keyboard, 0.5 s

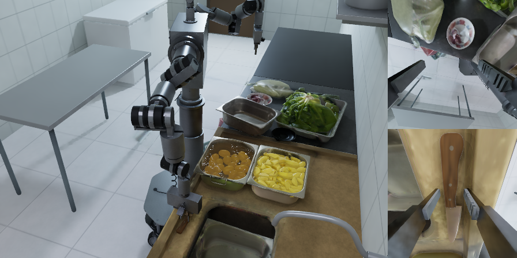R -40 1187 1033, 0 100 1, -91 0 41, 36. L 402 833 2133, 0 100 0, -9 0 -100, 78. Base. Camera 1222, 0 56 83, 100 0 0

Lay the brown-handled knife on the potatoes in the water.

R> d2 f1 s4 k1 q1 x3
